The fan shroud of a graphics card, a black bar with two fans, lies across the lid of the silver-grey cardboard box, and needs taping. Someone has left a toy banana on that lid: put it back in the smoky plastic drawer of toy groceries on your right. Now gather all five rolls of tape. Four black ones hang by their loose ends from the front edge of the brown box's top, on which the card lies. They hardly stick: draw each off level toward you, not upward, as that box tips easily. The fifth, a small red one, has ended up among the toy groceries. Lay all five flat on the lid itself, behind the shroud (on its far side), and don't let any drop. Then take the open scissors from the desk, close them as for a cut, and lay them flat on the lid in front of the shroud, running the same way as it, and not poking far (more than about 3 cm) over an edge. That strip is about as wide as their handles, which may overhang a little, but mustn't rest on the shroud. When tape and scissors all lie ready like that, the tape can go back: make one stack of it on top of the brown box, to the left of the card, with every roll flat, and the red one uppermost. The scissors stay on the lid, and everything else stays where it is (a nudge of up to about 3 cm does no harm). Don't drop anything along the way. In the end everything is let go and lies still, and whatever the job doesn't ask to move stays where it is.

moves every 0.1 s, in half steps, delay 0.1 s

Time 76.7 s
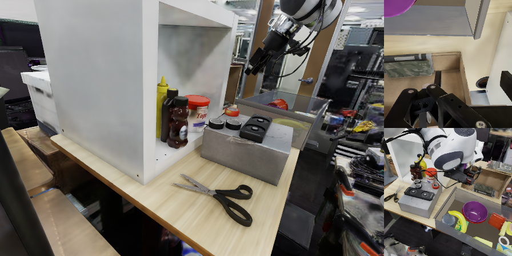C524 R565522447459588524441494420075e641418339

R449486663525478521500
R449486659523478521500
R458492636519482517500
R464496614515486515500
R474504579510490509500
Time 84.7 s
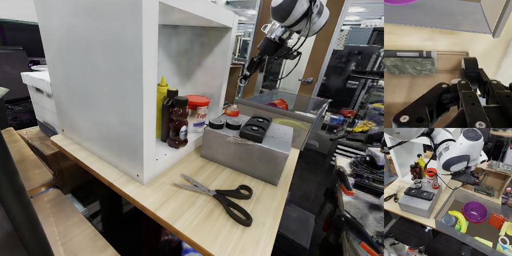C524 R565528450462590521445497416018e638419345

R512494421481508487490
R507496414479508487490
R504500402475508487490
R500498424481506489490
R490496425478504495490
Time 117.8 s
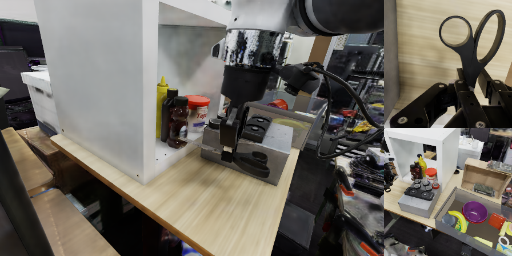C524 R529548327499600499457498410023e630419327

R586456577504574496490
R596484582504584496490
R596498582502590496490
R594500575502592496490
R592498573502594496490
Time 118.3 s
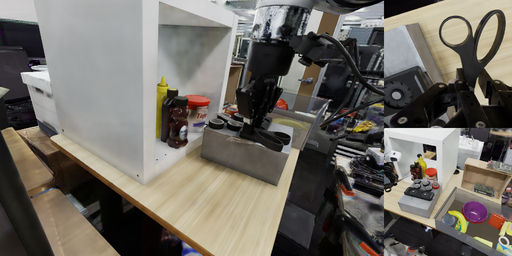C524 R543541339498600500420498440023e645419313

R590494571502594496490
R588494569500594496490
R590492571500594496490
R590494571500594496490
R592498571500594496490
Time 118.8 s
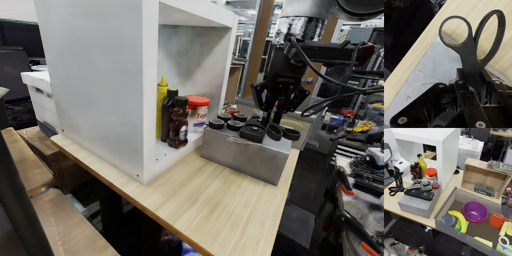C524 R558541353499600500400499495023e653421303

R592500569500592496490
R571524550500568496490e499508480
R548546531498546496490e480496507
R523556513498524496490
R506560506498514498490
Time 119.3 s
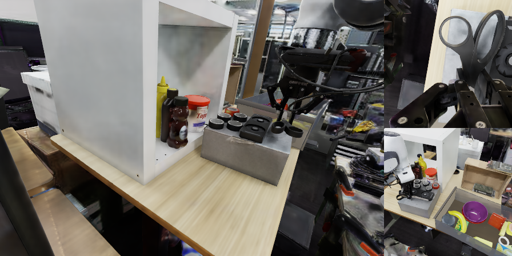C524 R571544364499600501408499539023e655423297

R496550504498506498490
R490542499
R488528499
R486518499
R486512501
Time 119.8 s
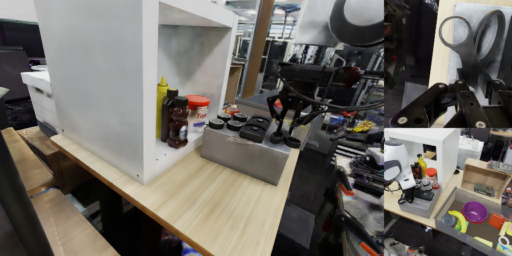C524 R573551364500600501409499541023e652422300

R488508501
R488508501
R488508501
R488506499
R488502499
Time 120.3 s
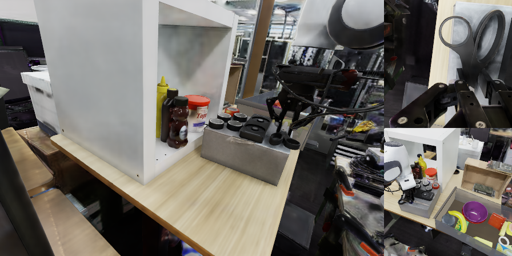C524 R573552364500600501409500542023e651422301

R490500499
R492498502
hold
hold
R504500500
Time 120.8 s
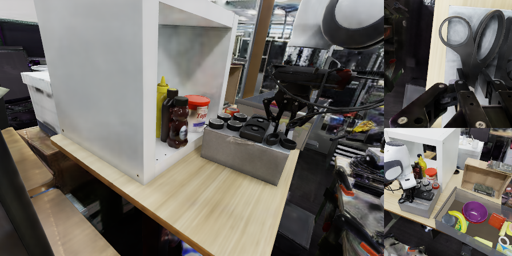C524 R571552364500600500409500542023e649421303

R506500500
R506500500
R506500500
R506500500
R506500500
R504500500
R504500500
R504500500500500498514
R504500500500500498509
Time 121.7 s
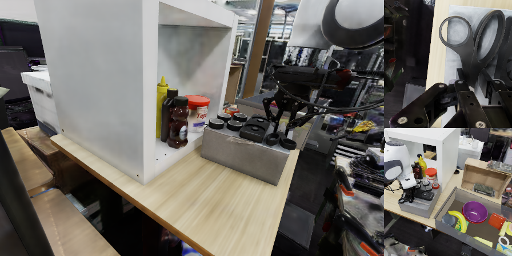C524 R571552364500600500409500542023e649421303

R504498500500500500509
R502498498
hold
hold
hold
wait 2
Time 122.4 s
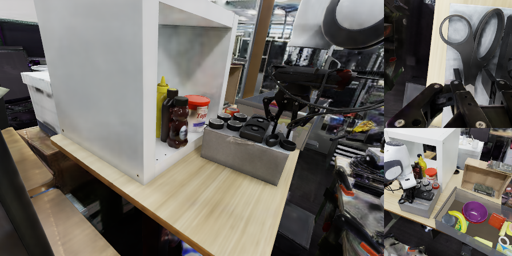C524 R571552365501600501409500542032e649421303

hold
hold
hold
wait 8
R500472502
R500442502
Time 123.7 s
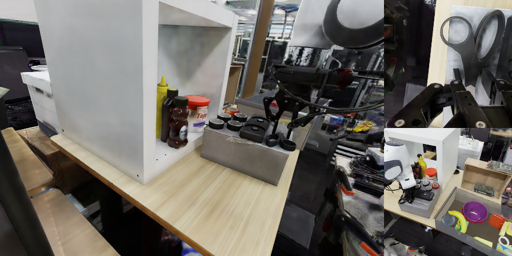C524 R572552364501600500409501542032e650421302

R484424507506478502500
R467416514512458503500
R455436519518436503500
R451462523520424503500
R449482525518418503500
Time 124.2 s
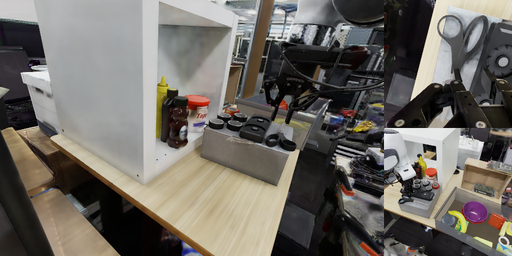C524 R567541365498600504403497523032e655423297

R444494529518414503500
R438500531520414505500
R434504530518412505500
R430506530518412505500
R430506528518410505500
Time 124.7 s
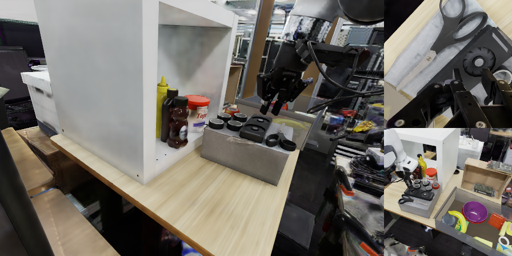C524 R560538367490599513405495470032e656422301

R426506528518410507500
R426506528518410507500
R426506528518412507500
R426506528518414505500
R441508523514440505500
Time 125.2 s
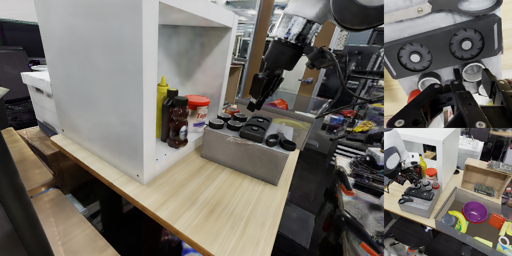C524 R550537371478597515435497424032e654419309

R455508515508464502500
R469510512506482502500
R475508511504490502500
R479506511504494502500
R481506511504494502500
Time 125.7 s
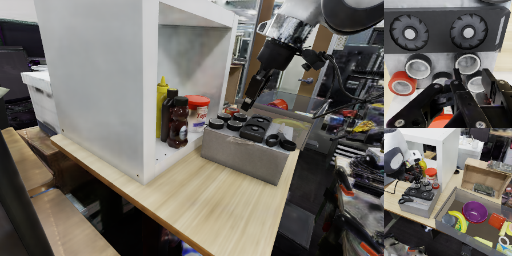C524 R546537372475596513451499413032e651418314

R483506509
R488506505
R494504504
hold
hold
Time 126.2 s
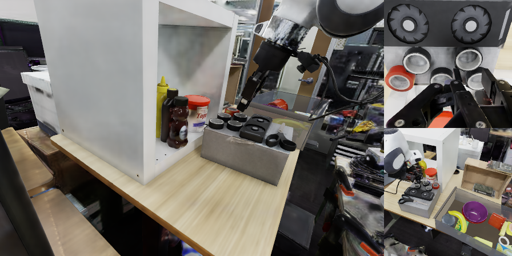C524 R544538373474596514453500412032e649418317

hold
R502496498
R502498498
R502498500
R504498500
R504498500
R504498500
R504498500
R500522496500502500530
R496540494500502500530
R494550492500502500527
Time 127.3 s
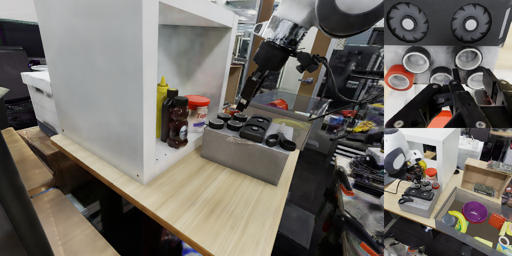C524 R544538373473595514453500412039e648417318

R492558494500502498517
R490558495500502498508
R490550499
R492544504
R492538504
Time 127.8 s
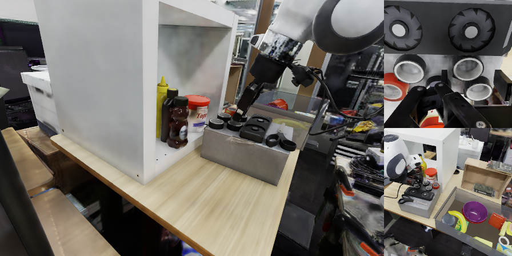C524 R543546372474595515454501411061e643417322

R492534504
R492530502
R490528501
R490528501
R490522501
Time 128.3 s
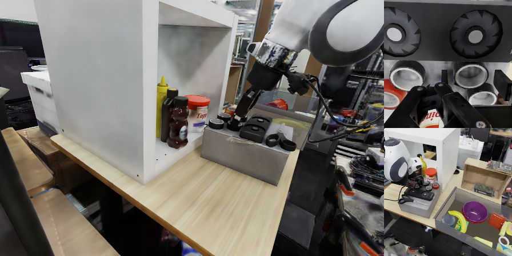C524 R542550373474595515454501411061e639417325

R490518501
R492512500
R490510499
R490508499
R490508499
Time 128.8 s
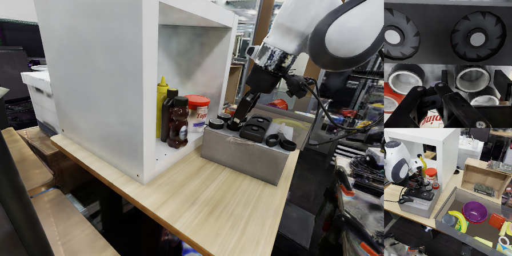C524 R542552373474595515454501411061e638418326

R492508500
R494506500
R498504500
hold
hold
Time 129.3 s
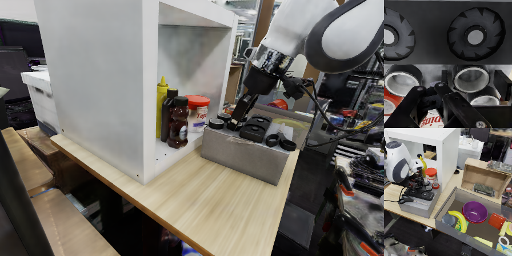C524 R541553373474596514452500412061e636418328

hold
hold
R502498500500500500460
R502498500500500500460
R502498500500500500460
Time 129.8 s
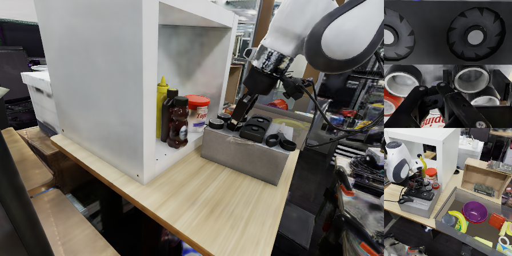C524 R541553373474596514452500412053e636418328

R502498500500500500460
R502498500500500500460
R502498500500500500460
R502498500500500500460
hold
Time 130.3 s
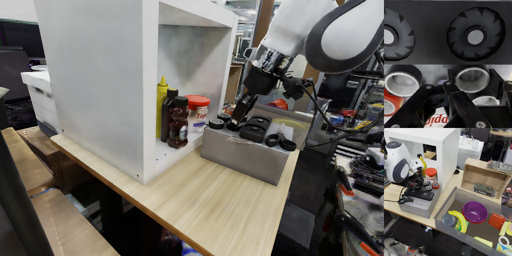C524 R541553373474596514452500412046e637418327

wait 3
R505452510
R511406521
R522402543
R531412560
R540438568
R537468554
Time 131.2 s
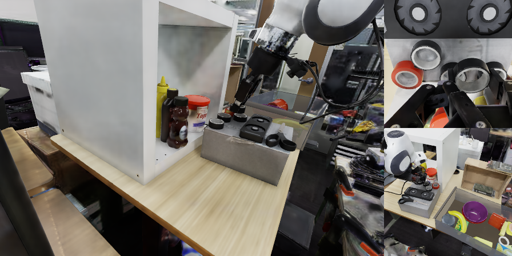C524 R543540381473595516451501413046e644417322

R535480558496498496490
R533482562496496496490
R536478574496496496490
R530480564496498496490
R532478568
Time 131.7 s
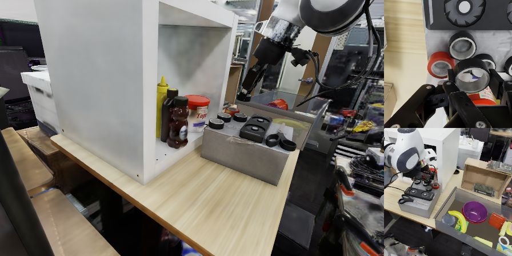C524 R549535394473595516452501413046e647417321

R532478570496498498490
R536476578496496498490
R530480564494498496490
R530482566494498496490
R528482570494496496490
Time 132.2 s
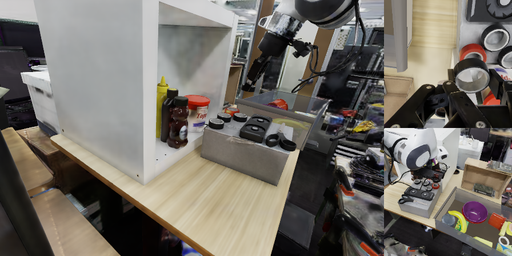C524 R555529407473595517451501413046e648417323

R532482580496496496490
R526488570496496496490
R526490576494498496490
R526490578494498496490
R527488588494496496490
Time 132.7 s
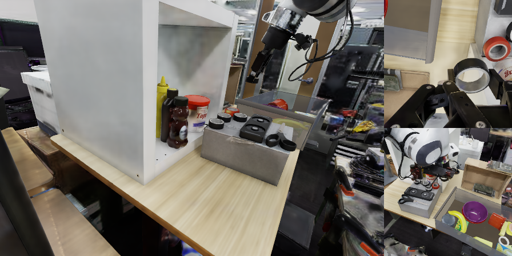C524 R561524419472595517451501413046e648417326

R522492575494496496490
R513492581494496496490
R503490584494496496490
R499486594494498496490
R497492582494498496490
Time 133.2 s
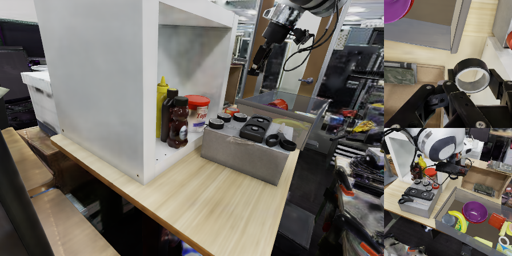C524 R564519433472595517451501413046e646417331

R485494583494498494490
R475496585494496494490
R467492592496496494490
R473498583496496494490
R465500582496496494490
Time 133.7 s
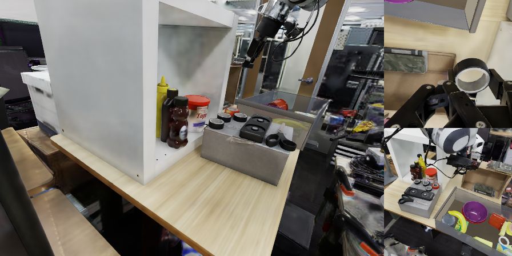C524 R561514446471594516451500413046e641418340

R457502582496496492490
R445500585496496492490
R454504572494498492490
R446506573494500494490
R440506573494500494490
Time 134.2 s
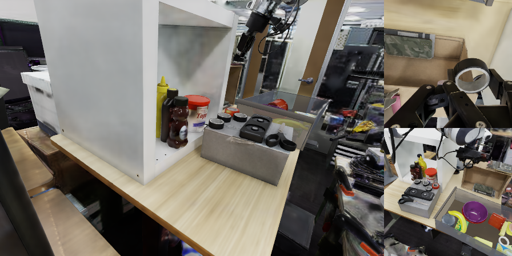C524 R553510458471594516453501412046e634421350

R431502578496502494490
R440506567496502492490
R438508569496502492490
R436508573494502494490
R434508574494502494490
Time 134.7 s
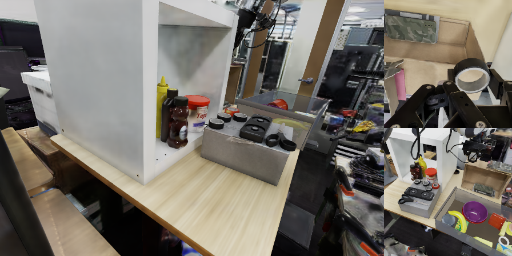C524 R542506468471594516453501412046e628426360

R446512565496502494490e442560571
R455532558496502494490e444558563
R463550548496502492490
R468558540496502494490
R478552533496502494490
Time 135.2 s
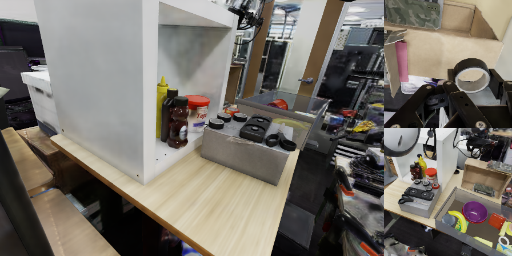C524 R534506476472595516453501412046e621433368

R487550525496502494490
R495546520496504496490
R499544516496504496490
R499544512498504496490
R499542512
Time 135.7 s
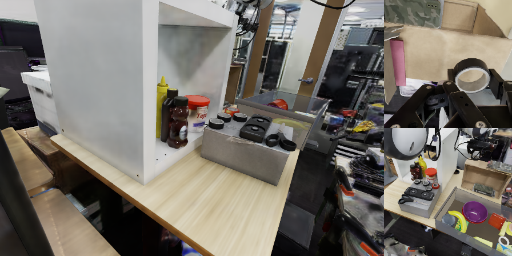C524 R531511478472595514454500411046e618436372

R499544512
R499546514
R499542514
R499538512
R499534512
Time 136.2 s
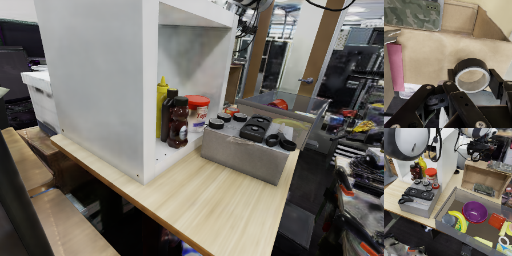C524 R531513478473595514453500411046e618437372

R499530510
R501530510
R501530510
R501526510
R502520506
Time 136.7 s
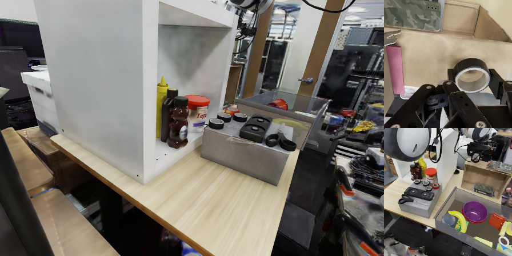C524 R531516479473595514453500412046e617437373

R500510504
hold
hold
hold
R502498500500498498515
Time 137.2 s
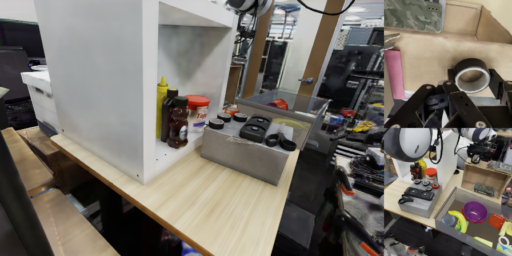C524 R531518479474595514452500412046e617438373

R502498500500498498515
R502498500500498498515
R502498500498500500510
hold
hold
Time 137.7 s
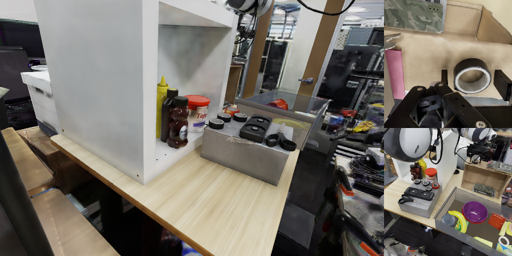C524 R531518479474595515452501412061e616438373

hold
hold
hold
hold
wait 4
R496502498
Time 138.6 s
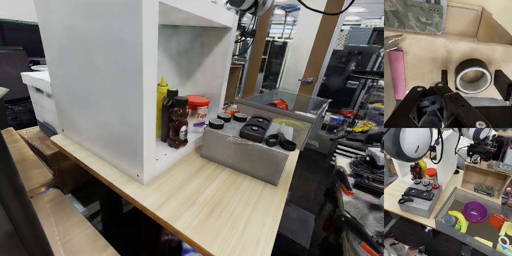C524 R532517480474596514452500412061e617438374

R496500498
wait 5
R510474493
R521446487
R553454455
R584470425
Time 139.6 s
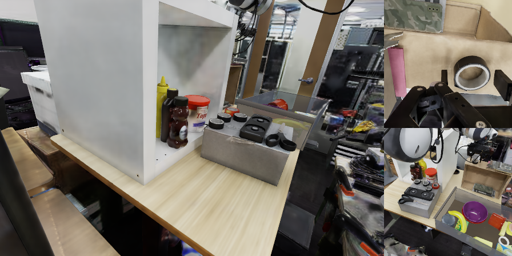C524 R532515479474596514452500412061e618437373

R610496396
R625516377
R632526369
R634530363506496500500
R626534357506498500500
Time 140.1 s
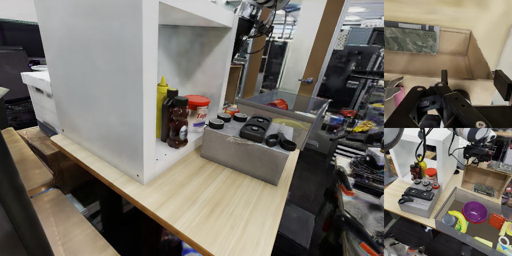C524 R547514466475596512451498413061e627427361

R617536350508498502500
R595538341508500502500
R577542336508500502500
R548544330508502504500
R524544331508504504500
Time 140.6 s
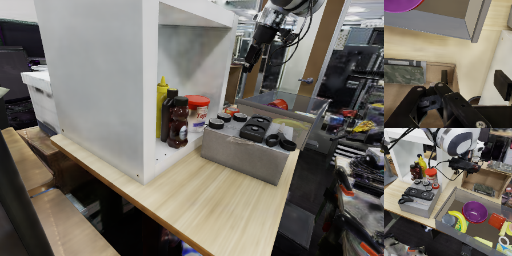C524 R562522442476596511451498413061e639419343

R499544334508506504500
R485544339508508504500
R477544346508508504500
R476544350508508504500
R478540363508508504500
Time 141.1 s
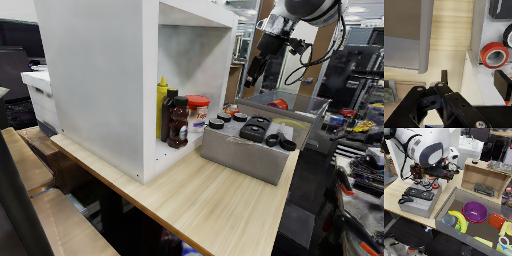C524 R558531413476596512449498414061e645417329

R481538371508508504500
R488528397508508504500
R495522420508506504500
R505510454508504504500
R511502479508504504500
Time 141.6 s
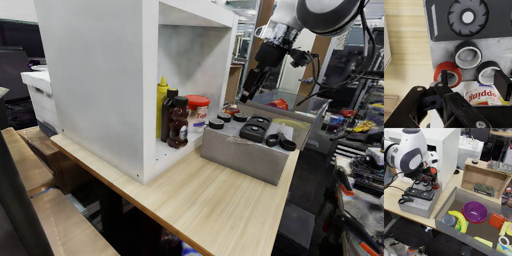C524 R551538392477596513446499416061e646417323

R516498495506502504500
R516496499506502504500
R516496499506502504500
R516496499506502504500
R516496499506502502500
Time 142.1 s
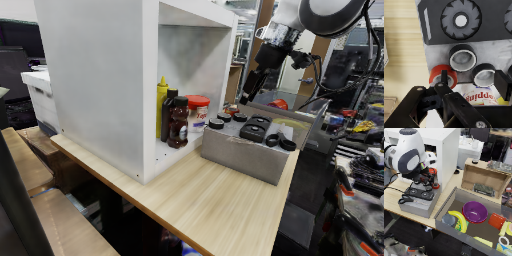C524 R551538391477596514445499416061e647417322

R512496497
R506496498
hold
hold
R496502500
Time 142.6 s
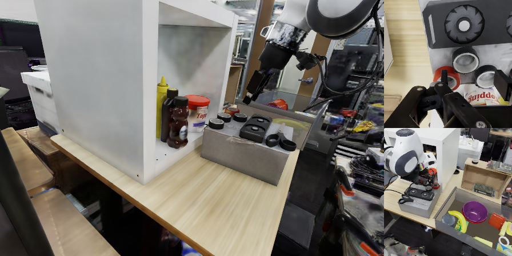C524 R554538391476596517444500417061e649417319

R496502500
R496504502
R498504502
R498504502
R498502502
R498502502
R498502502
R496502502
R496502502
R496500502
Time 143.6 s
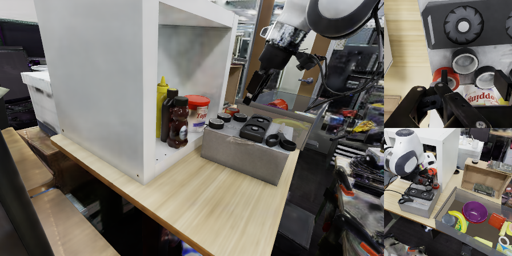C524 R554538390476596517445501417061e649417319

R496498502
R496498502
hold
hold
hold
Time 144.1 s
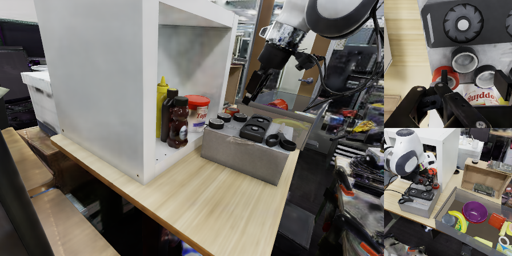C524 R553538391476596517445500417061e648417320

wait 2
R498524502
R496542504
R496550504
R496556504
R496550504
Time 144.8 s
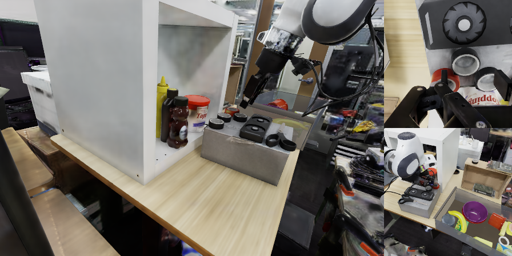C524 R552542391476596516445500417061e645417323

R498542504
R500534506
R500526506
R500522506
R498520506
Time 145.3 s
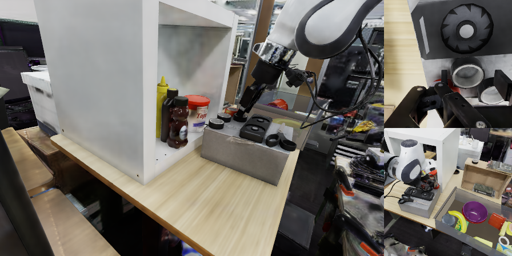C524 R551549391476596516445500417061e640417329

R498518506
R498518506
R498514506
R500508506
R500504504
